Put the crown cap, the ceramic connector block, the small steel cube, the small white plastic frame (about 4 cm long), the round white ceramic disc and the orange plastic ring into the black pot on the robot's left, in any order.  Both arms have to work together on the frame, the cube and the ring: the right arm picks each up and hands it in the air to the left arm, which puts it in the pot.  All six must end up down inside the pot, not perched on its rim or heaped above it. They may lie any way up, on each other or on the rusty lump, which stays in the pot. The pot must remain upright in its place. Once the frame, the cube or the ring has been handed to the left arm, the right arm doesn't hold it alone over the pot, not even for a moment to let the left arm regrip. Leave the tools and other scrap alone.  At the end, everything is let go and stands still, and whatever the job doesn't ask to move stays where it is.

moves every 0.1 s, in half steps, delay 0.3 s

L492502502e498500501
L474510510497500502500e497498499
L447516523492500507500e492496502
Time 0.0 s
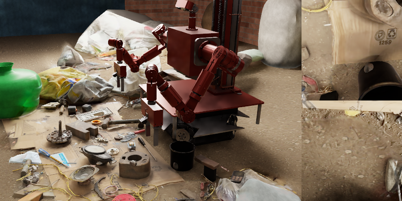C520 R448676784499600497466502594094e471647825 L498673586500600500467500594094e539647597

L424522540491502508500e487492505
L409530558490502510500e481490506
L401538572490502515500e480490509
L402544587490504515500e478488510
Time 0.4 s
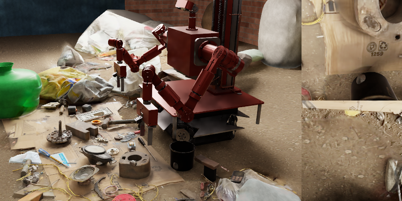C520 R448676784499600497466502594094e471647825 L489675590496600497466501594094e537646597

L408550598493504516500e477486513
L420556602494504517500e478486515
L434558604495506516500e480488514
L450558595497506515500e481488515
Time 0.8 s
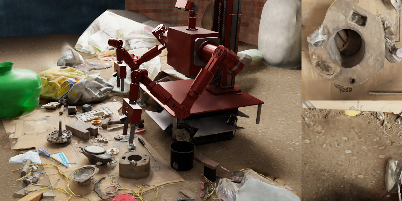C520 R448676784499600497466502594094e471647825 L467683608484598491467503594094e533643600

L464556582498504513500e485490513
L476550567500504509500e488492511
L487538546499504507500e492494507
L495526524e497498504
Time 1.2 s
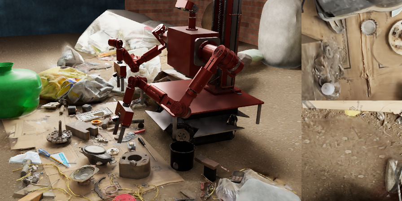C520 R448676784499600497466502594094e471647825 L454692629472596490469501595094e529641603

L501514502e500500500
L503508494
L502506492
L503506494
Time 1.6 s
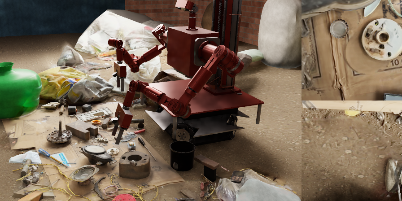C520 R448676784499600497466502594094e471647825 L450700641467594491472499596094e526639605

L505508493
L504508491
L503504496
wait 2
L501502497500500500460
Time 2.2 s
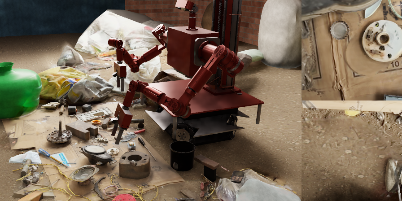C520 R448676784499600497466502594094e471647825 L450700641467594491471499596094e526639605

L499502498500500500460
L500500500500500500466e508514514
L500500500500500500484e510516513
L501502502500500500493
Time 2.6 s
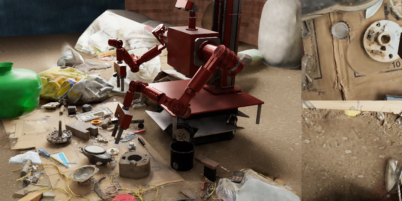C520 R448676784499600497466502594094e471647825 L450700641467594491471499596069e526639605

hold
hold
hold
L497512499501502497500e501502502
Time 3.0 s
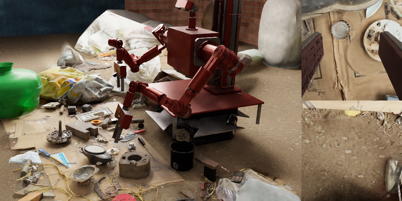C520 R448676784499600497466502594094e471647825 L450701641467594491471499596045e527641606

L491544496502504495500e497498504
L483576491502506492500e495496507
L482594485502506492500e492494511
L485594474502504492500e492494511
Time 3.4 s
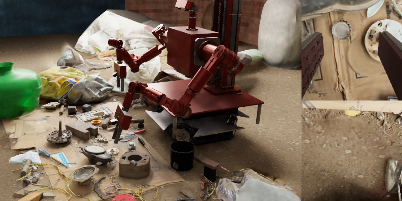C520 R448676784499600497466502594094e471647825 L449703640468594491472500596045e527640607

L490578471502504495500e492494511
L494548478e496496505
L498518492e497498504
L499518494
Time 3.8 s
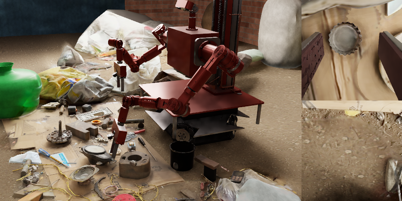C520 R448676784499600497466502594094e471647825 L446723636474596494476499597045e525639609

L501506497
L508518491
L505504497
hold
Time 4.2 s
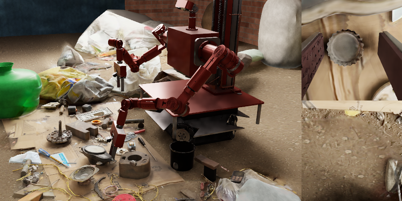C520 R448676784499600497466502594094e471647825 L444724636473596496476497597044e525639609

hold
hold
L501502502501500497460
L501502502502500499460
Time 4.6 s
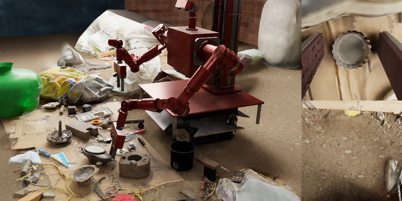C520 R448676784499600497466502594094e471647825 L444725634473596495477499597044e525639609

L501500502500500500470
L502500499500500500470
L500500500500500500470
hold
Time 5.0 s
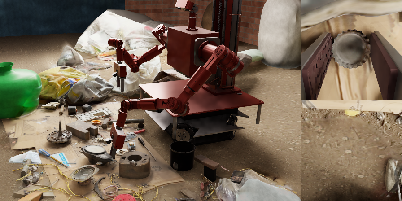C520 R448676784499600497466502594094e471647825 L445726634474596495477499597030e524638609

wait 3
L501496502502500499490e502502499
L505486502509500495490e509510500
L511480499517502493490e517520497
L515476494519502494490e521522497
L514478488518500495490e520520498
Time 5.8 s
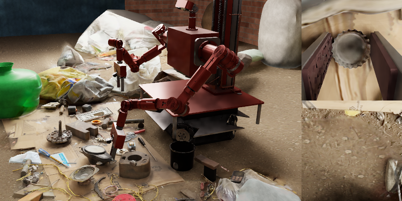C520 R448676784499600497466502594094e471647825 L445726634474596495477499597030e525639609

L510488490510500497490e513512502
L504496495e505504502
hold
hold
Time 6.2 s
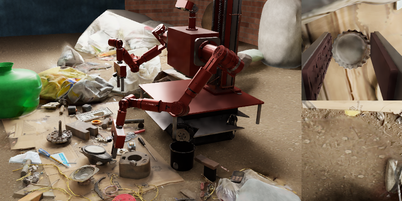C520 R448676784499600497466502594094e471647825 L448721633479597508478487597030e529643609

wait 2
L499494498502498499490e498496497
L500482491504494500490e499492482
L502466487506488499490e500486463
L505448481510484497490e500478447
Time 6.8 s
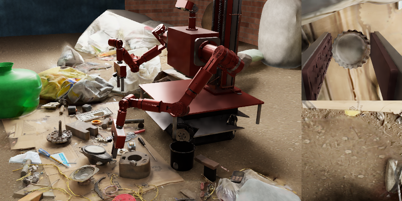C520 R448676784499600497466502594094e471647825 L448720633479597510477486596030e529643608

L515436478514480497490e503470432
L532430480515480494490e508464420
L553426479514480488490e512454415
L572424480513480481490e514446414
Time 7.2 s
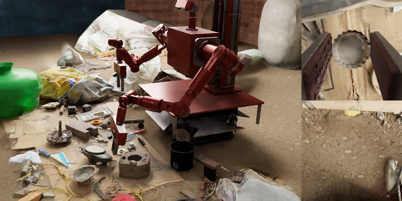C520 R448676784499600497466502594094e471647825 L450711630480597514468479592030e530640600

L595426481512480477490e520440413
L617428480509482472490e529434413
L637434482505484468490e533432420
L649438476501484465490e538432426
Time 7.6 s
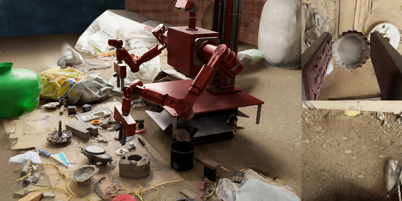C520 R448676784499600497466502594094e471647825 L463695627488597522451474583030e533630582

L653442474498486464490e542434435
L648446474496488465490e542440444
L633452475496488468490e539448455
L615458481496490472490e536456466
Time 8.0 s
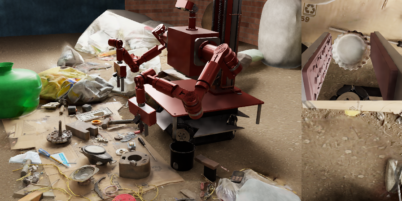C520 R448676784499600497466502594094e471647825 L493681622509596525436487576030e540616565

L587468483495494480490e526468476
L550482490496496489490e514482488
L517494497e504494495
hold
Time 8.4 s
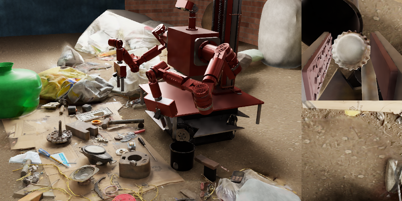C520 R448676784499600497466502594094e471647825 L521672618529593524429504571030e547606556

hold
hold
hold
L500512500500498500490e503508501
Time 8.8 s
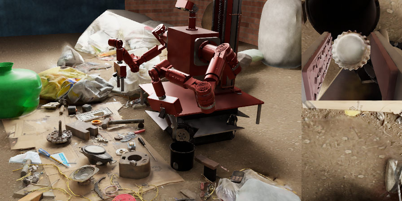C520 R448676784499600497466502594094e471647825 L525670617532592522429508570030e550605554

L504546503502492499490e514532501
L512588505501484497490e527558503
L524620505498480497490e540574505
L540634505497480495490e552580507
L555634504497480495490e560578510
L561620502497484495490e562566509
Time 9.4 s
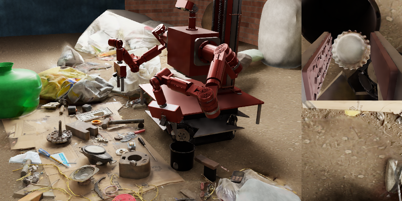C520 R448676784499600497466502594094e471647825 L526683617531592525423508564030e554612555

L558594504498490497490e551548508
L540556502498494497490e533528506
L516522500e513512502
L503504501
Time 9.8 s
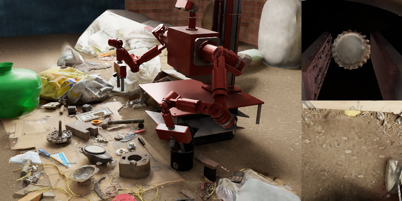C520 R448676784499600497466502594094e471647825 L537710618531591527416512553030e565627556

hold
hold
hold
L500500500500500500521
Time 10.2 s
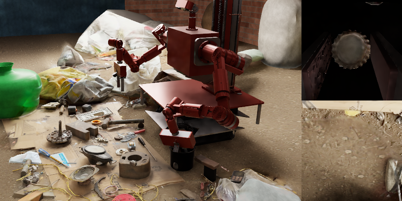C520 R448676784499600497466502594094e471647825 L541715618531591527415514551030e568630557

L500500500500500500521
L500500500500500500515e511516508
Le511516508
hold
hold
